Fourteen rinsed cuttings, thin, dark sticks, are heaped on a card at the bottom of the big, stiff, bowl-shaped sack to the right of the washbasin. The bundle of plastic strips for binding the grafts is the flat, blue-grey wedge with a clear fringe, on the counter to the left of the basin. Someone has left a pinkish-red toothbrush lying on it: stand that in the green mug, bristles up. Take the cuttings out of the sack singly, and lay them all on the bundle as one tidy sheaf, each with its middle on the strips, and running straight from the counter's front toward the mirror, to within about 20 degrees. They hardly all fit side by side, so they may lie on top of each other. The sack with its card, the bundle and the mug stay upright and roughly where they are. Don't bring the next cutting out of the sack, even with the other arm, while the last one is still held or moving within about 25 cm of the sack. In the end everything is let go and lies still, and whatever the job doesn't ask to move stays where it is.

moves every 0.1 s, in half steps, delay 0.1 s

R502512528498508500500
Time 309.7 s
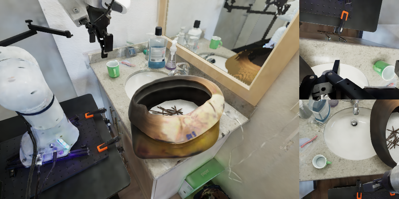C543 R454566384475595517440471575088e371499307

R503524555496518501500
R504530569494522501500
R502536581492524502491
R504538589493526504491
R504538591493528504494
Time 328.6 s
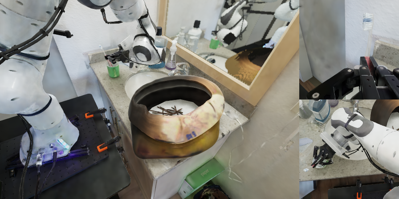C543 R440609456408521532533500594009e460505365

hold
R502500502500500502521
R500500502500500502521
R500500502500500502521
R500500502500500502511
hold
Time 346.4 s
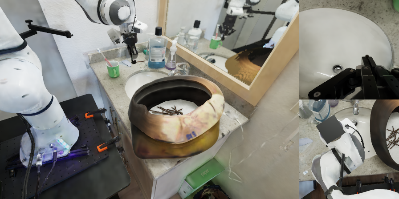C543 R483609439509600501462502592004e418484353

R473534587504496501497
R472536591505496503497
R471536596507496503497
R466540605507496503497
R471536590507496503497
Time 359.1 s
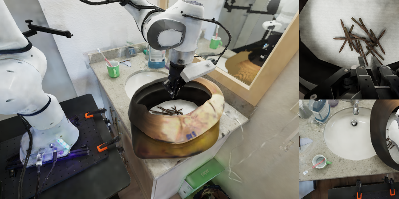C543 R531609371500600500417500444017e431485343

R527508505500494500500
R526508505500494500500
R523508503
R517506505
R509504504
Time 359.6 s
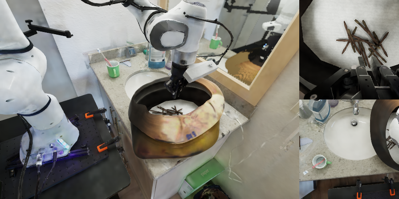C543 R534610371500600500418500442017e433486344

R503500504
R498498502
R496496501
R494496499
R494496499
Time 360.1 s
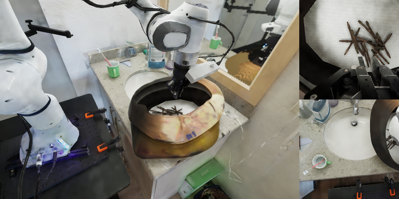C543 R535610372500600500419500442017e435487344

R495496497
R495496497
R495496497
R494496499
R494496499
R494496499
R494498499
R494500499
R492502500
R494502499
R494500499
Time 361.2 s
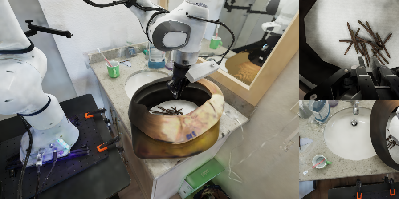C543 R535610372500600500419500442017e434486344

hold
hold
hold
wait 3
R511514496495486495500
R523528491492470489500
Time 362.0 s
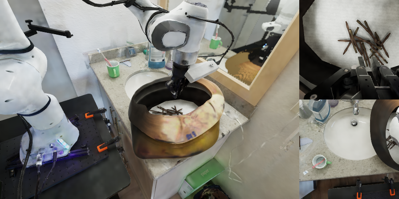C543 R534610371500600500419500441017e434486344

R535542491489458486500
R543552491489452484500
R547560492489450484500
R549564492489448484500
R547572492491458487500
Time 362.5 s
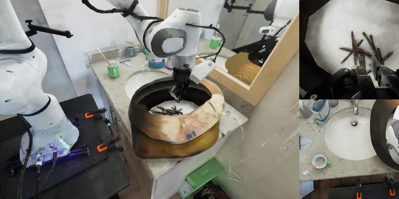C543 R539615369509599492437500423017e437487345

R543574491494470491500
R539572490496480493500
R535564491499484494500
R529554494499490496500
R525546495500494498500
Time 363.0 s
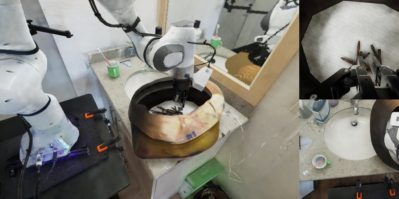C543 R542626367515598490450499413017e444490346

R526538497
R526534497
R528528498
R528528498
R528526498
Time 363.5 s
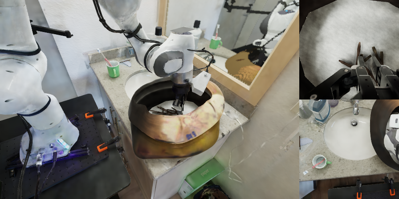C543 R542630367515598490451498413017e447492347

R528526498
R528526498
R528522498
R528520498
R526516499
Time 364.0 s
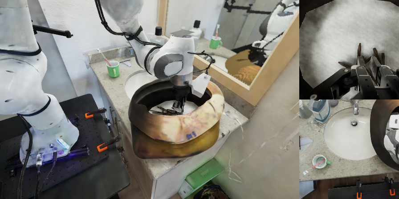C543 R543632366515598490452498413017e449493347

R526516499
R526514499
R526514499
R522514500
R515512501
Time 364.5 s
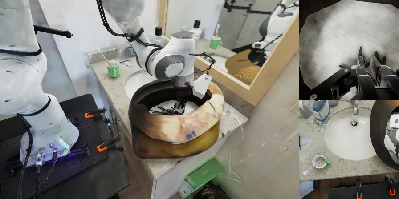C543 R545633366516598490451499413017e450494347

R509506502
R503500504
R500496502
R498496500
R496496499
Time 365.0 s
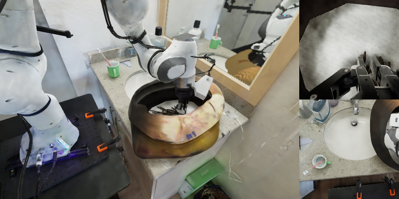C543 R547635367516598490452499412017e452495348

R496496499
R496496499
R496496499
R496496499
R496496499
R496496499
R496496499
R496496499
R496498499
R494498499
R494500499
R493500497
R494500499
R496500499
R498500498500500500484
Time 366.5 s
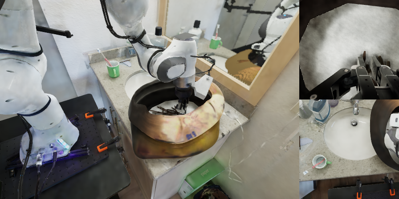C543 R546634367517598490452499412017e452495348

R498500498500500500484
R500500500500500500487
hold
hold
hold
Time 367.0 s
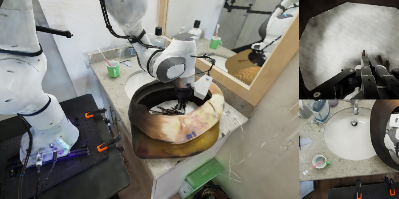C543 R546634366516598490452499412005e451494348

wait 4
R496474503
R493448504
R483420506502508502496
R473400508507516505496
R463410508512530510496
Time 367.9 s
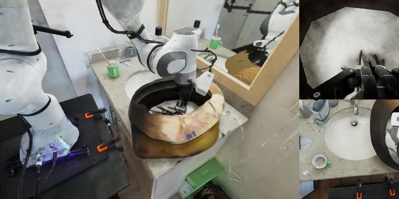C543 R546628366516598489450499413005e447492347

R458426504515538513496
R457444501515546515496
R461456498518550517496
R467460497516552517496
R473460497515552515496
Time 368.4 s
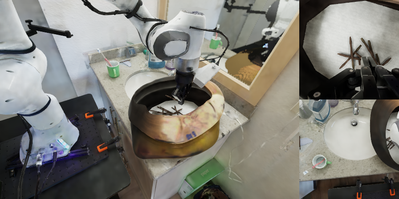C543 R539614365506600494432500427005e437487344

R486470501512538510496
R497482505507526507496
R504492507505516503496
R506500509504512501496
R508500509504510501496
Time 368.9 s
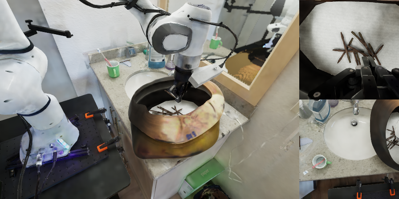C543 R535610364501600498421499438005e433486343

R508500509502508502496
R507500507502506502496
R509502504
R507502503
R507504503
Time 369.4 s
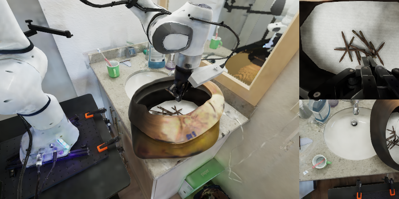C543 R536609365500600500419500441005e434486343

R505506503
R503506504
R500504502
hold
hold
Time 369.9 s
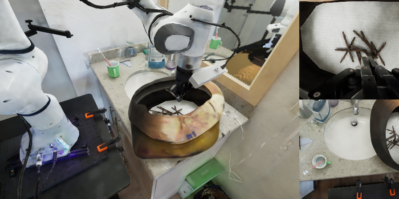C543 R536610365500600500419500441005e435487343

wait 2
R507462486500512500496
R515428474500524500496
R506408489500534498496
R491400506500540498496
R465428538500538498496
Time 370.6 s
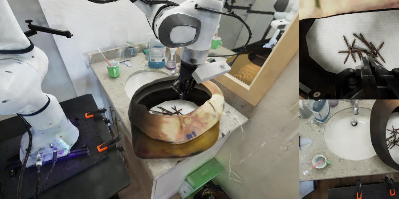C543 R539602363499600500412499452005e433486343

R447458560500532498496
R436482576500528500496
R443498559500520500496
R440502555500520500496
R438502556500522498496
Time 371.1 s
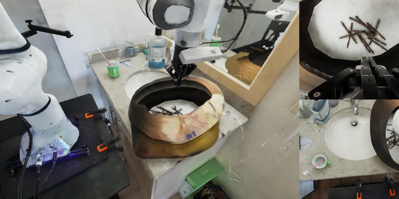C543 R533595375499600500405499469005e427484343

R437498560500524498496
R432498567501524496496
R431500571501526496496
R436500558501522496496
R439504559501524496496
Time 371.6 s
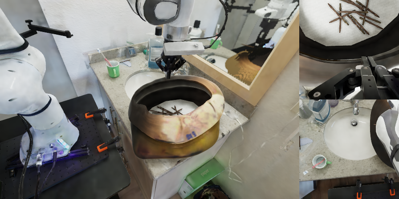C543 R524596388498600499401498484005e423484344

R439506561501524496496
R446506554501522494496
R445510558501522494496
R443512563503524493496
R450510555503522493496
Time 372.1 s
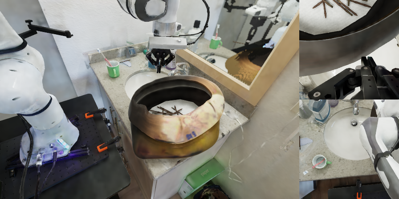C543 R514597401497600499400497498005e421483346

R448514557503524493496
R447516560501526494496
R452516553501522494496
R449520559501524496496
R450524563503524495496
